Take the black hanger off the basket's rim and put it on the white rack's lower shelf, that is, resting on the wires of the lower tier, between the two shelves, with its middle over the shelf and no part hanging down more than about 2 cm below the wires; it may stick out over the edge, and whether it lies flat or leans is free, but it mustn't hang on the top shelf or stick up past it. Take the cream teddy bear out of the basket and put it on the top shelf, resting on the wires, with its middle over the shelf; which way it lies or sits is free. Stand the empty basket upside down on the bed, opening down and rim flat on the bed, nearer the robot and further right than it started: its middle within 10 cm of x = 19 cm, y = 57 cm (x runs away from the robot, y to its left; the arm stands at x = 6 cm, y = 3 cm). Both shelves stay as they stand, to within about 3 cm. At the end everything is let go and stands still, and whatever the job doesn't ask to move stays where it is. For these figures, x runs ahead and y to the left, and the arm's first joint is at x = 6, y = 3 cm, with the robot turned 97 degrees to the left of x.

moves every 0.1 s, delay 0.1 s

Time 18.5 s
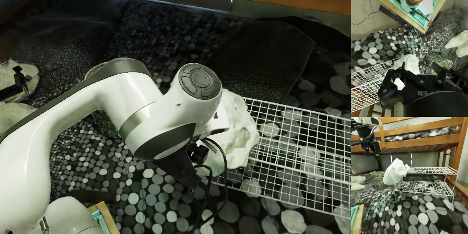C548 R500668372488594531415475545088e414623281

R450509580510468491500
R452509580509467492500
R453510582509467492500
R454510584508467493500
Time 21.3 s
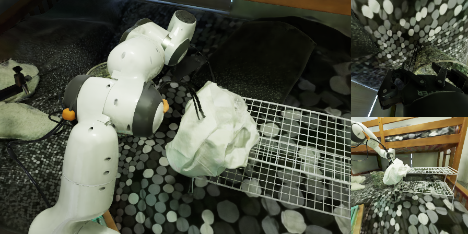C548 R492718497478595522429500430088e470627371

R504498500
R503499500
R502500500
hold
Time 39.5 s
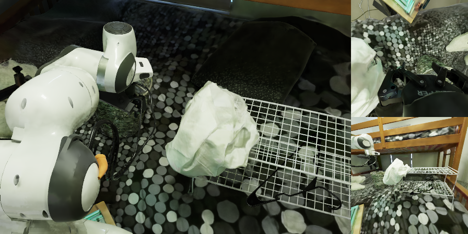C548 R461700434493599510411489544088e448605311

R476501611499512496500
R476500611499512496500
R475500608498512497500
R474499606497512497500
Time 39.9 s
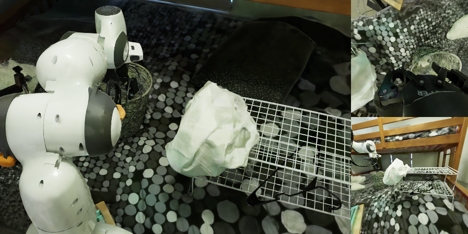C548 R454705461498600507416494555088e452607340

R476496595498511497500
R478493586499509498500
R483489567500507498500
R488484552501505499500
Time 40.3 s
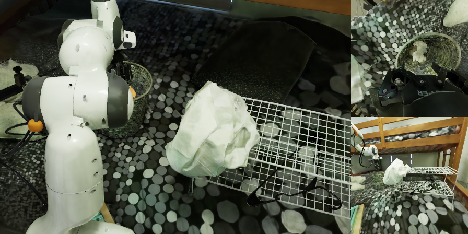C548 R447712487501600501423500564088e454621367

R493479535502504499500
R495476524503502499500
R496474516503501499500
R496474512503501499500
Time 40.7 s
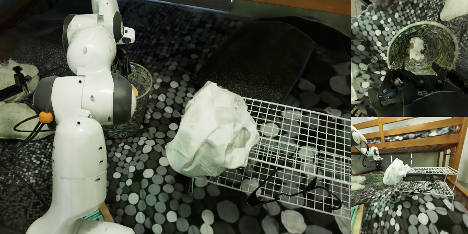C548 R446714495501600500425501566088e454629376

R496475510503501499500
R496476509503501499500
R496480507503500499500
R498487504
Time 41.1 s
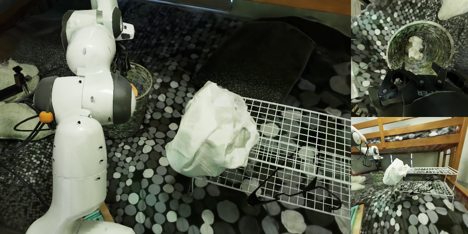C548 R445710497501600501425500567088e453629377

R500494501
R501499498
R502500498
R501501497
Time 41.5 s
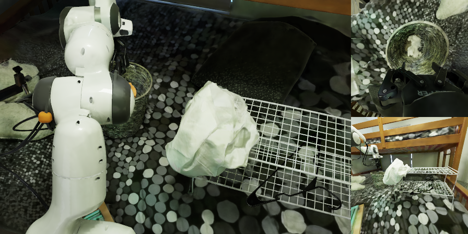C548 R445707498502600503425500566088e453629377

R500501497
R500500497
R500500497
R500500497
R500500498
R500500498
hold
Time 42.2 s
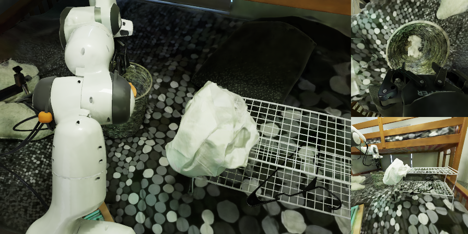C548 R445707498502600502425500567088e453629377

hold
hold
hold
hold
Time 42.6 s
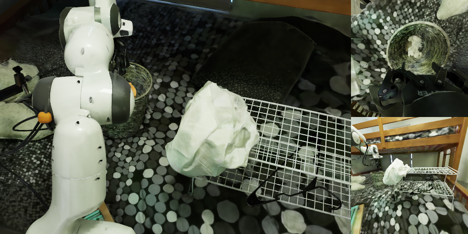C548 R445707497502600502425500566088e453629376

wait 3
R500508502499503502500
R500516503498506503500
R500536506495514508500
R498555510492521512500
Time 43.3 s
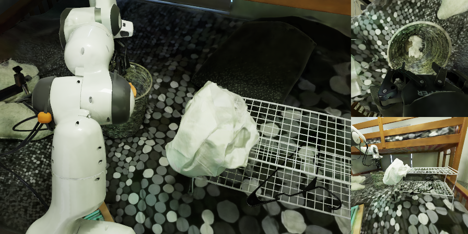C548 R446709497502600501427501568088e453630377

R497571514490526516500
R498579519489528518500
R494582520491526516500
R490583521493523514500
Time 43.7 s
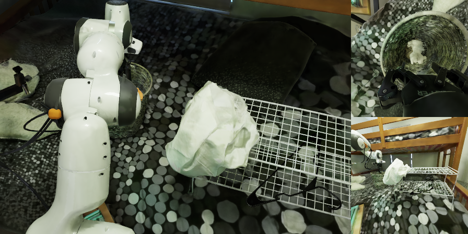C548 R446728496489599491445501583088e456637383

R483584517496517510500
R477584512498511508500
R476576509500507505500
R476568506501505504500
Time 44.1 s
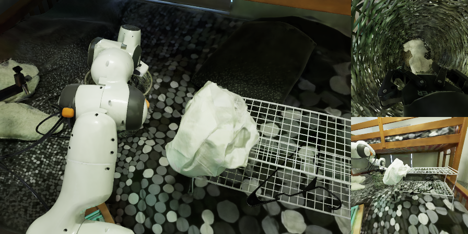C548 R445750497480597488457502590088e458648390

R479551505501504503500
R483537505501503503500
R488522506501503503500
R491514506501503502500
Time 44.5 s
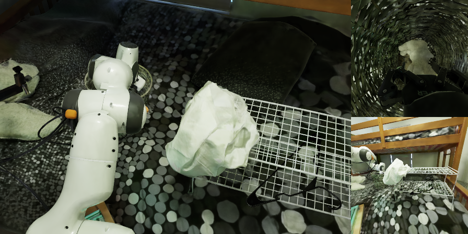C548 R440768496479597488458502591088e457656394

R493508507501503502500
R493506507501503502500
R493506506501503502460
R493506506501503502460
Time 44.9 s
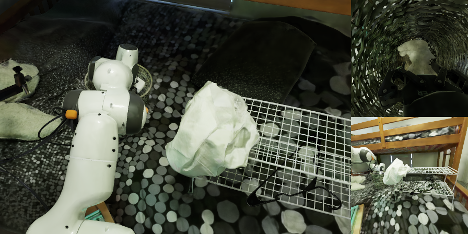C548 R439770496478597488458501591088e457657394

R493506506500503502460
R493506505500503502460
R494506505500503502460
R496506504500502502460
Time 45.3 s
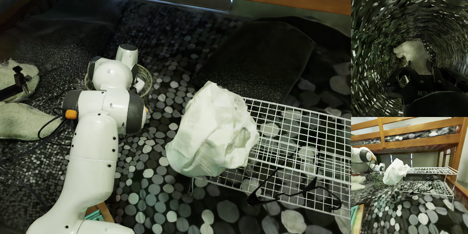C548 R439770497478597489459501591053e457657394

R497507504500501501460
R497507503500500501460
R497506503500500501460
R497506503
